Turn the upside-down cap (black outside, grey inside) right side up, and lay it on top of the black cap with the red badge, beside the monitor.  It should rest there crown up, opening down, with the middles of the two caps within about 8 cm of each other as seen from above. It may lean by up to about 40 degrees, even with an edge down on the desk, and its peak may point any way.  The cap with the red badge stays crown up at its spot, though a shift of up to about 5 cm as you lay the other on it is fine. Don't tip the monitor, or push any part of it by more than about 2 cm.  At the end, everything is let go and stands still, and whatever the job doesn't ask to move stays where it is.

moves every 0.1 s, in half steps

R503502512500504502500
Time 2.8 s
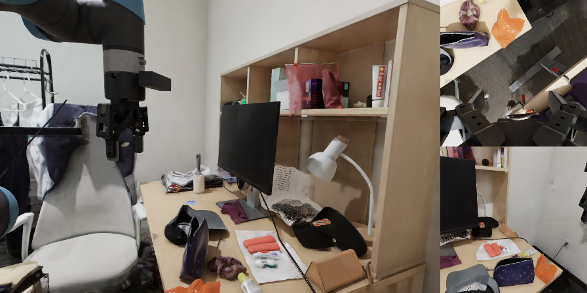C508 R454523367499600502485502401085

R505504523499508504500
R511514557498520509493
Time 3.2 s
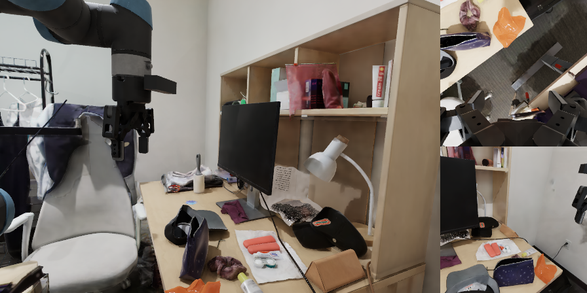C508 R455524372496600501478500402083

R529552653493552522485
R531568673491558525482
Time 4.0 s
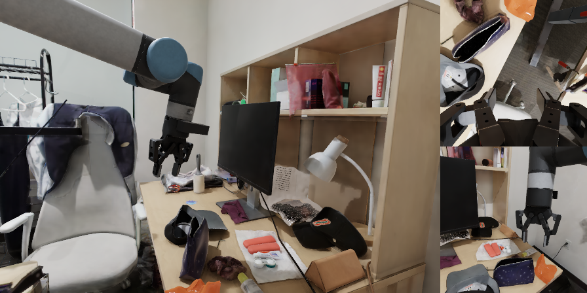C508 R464545413476597502435486425053

R525650652491558525487
R521660637493552522487
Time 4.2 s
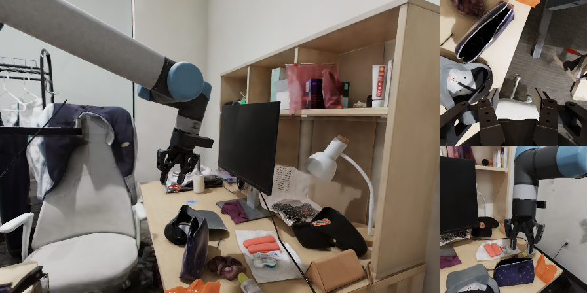C508 R465553422471596504428481434047

R518668623492548520489
R515662601494540518490
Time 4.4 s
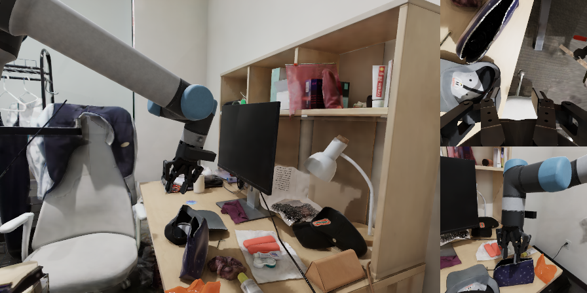C508 R467563430468595506422477442041

R511656586495534515493
R506628564497526513494
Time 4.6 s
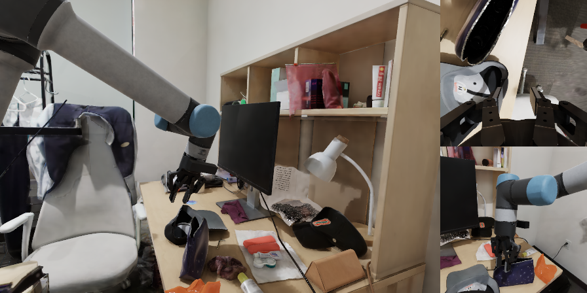C508 R468570434466594507419475447038

R504602546498520509500
R500568529499512506500
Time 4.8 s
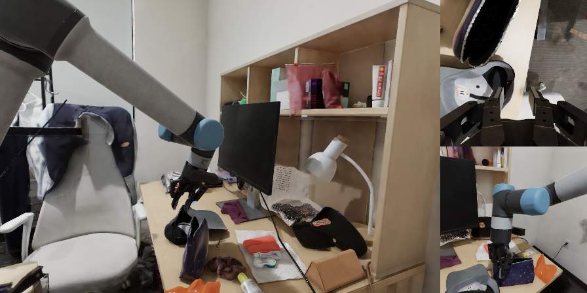C508 R468579439464593509417472452035

R500542516499508504500
R498522509
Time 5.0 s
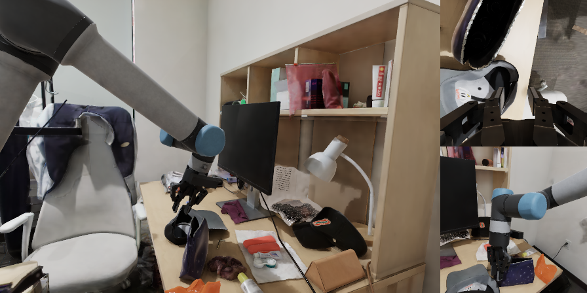C508 R468582440463593509416471454034

R497512505
R497508503
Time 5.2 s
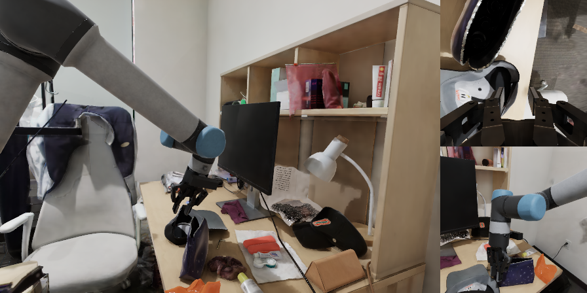C508 R468582440463592509416471454034

R496506501
R496504501
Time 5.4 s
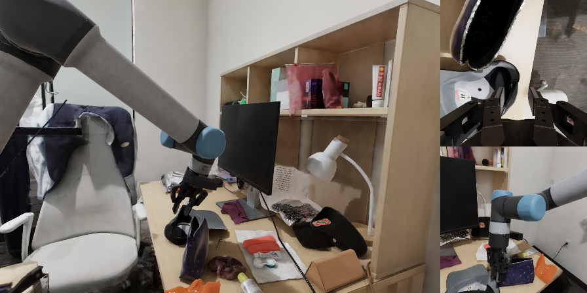C508 R468583440463592509416471454034

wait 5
R496508499496498499500
R491516498493496495500
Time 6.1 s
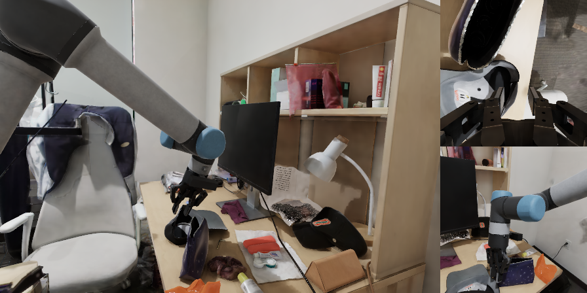C508 R468583440463592509416471454034

R483538498486494493500
R475558498481492488500
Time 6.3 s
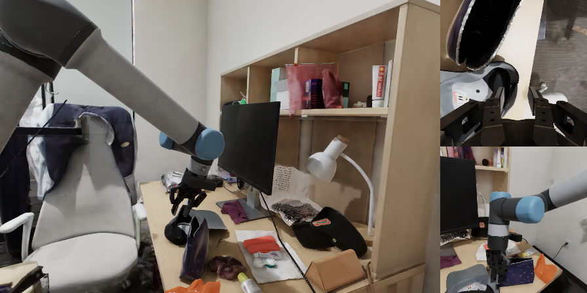C508 R467584440463593507416471454034

R470570496481494490500
R469578497484496491500
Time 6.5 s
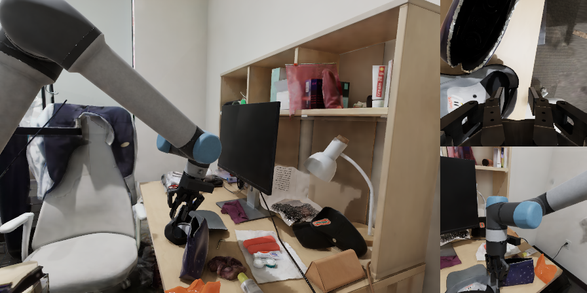C508 R465589440466594502416471454034

R470574496488498494500
R474570496493498497500
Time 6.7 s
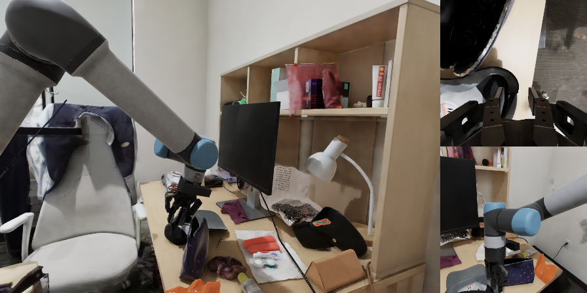C508 R464593440467595499416471454034

R479558497
R483548496
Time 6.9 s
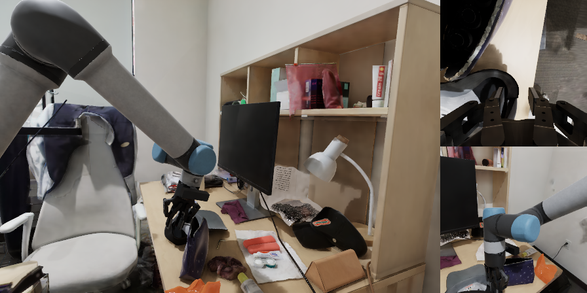C508 R462597440468595498416471454034

R489534496500500500466
R493522497500500500466
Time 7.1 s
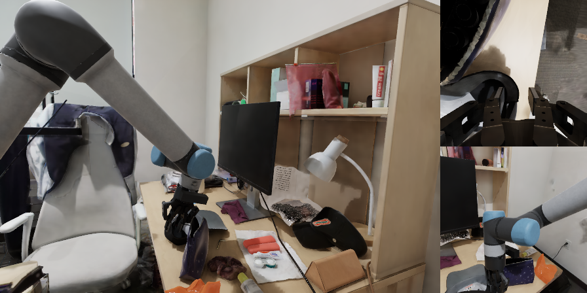C508 R462599440468595498416471454034

R495514497500500500466
R498508498
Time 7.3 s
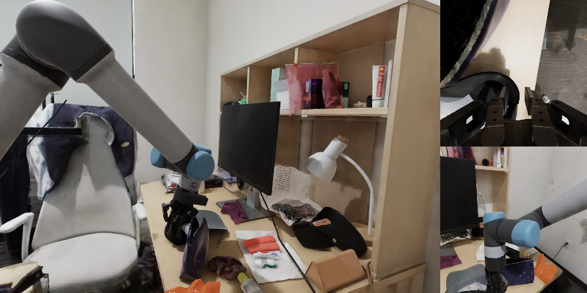C508 R461600440468595498416471454024

R498504498500500500476
R498502498500500500490
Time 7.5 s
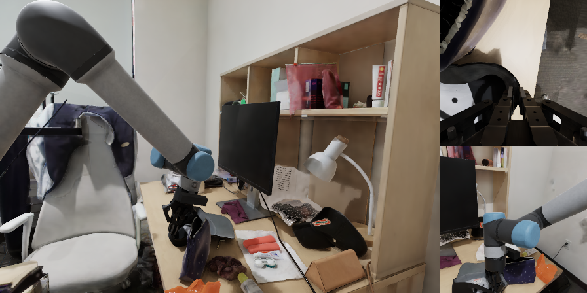C508 R461600440468595499416471454007

R498502498498500500493
R498502498498500500493
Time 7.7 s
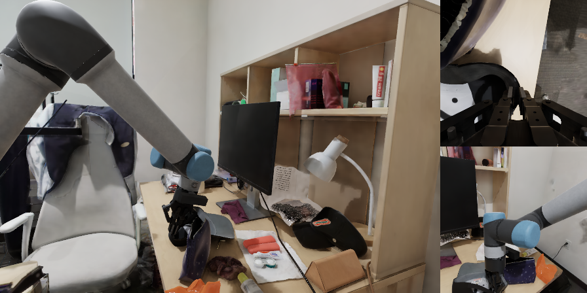C508 R461600440468595499416471454007

R498502498498500500493
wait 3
R492498502
R487494507
R471488519
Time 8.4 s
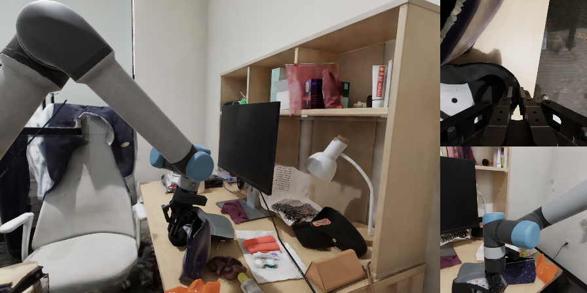C508 R461600440468595498416471454007

R458484530
R449484538500502500493
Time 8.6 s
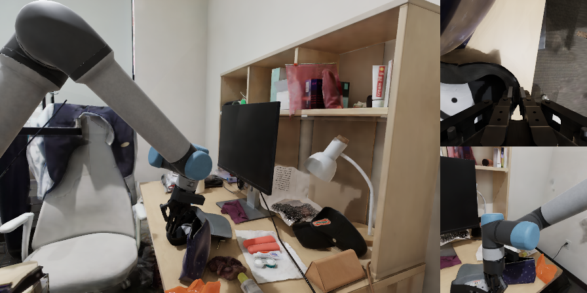C508 R458600442468595498416470454007

R446488543
R452494542
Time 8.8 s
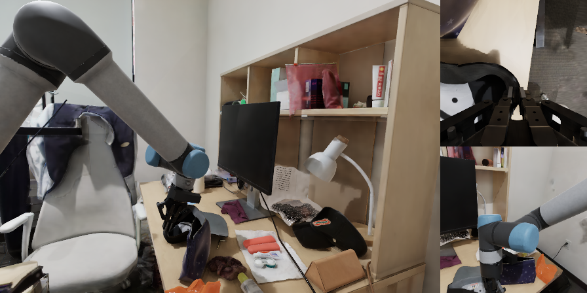C508 R455599444468595498416470455007

R458498538
R464502533
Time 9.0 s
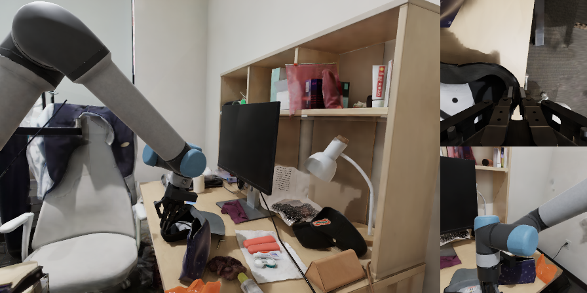C508 R453599446468595498416470455007

R470506529
R480506521502502500525
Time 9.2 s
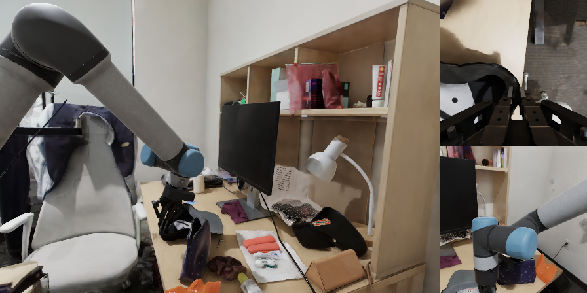C508 R450600448468595498416470455007

R489504515500502500525
R494502510500502500525
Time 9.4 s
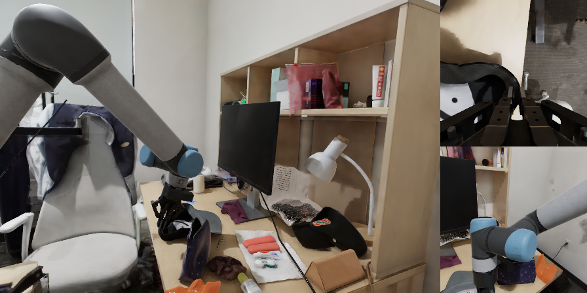C508 R449600449468595499415471455010

R497502505500502500525
R499500504500500500519
